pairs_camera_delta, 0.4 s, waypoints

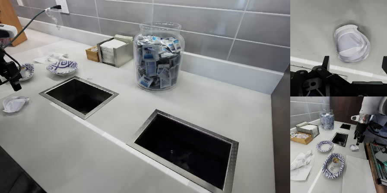R -481 -31 541, -4 82 58, -95 -22 24, 87. Camera 389, 1 -80 -60

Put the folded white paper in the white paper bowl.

position x=-6 y=+7 z=-3 rotation rx=+1.8 ry=-4.9 rz=-5.9 grip=+1
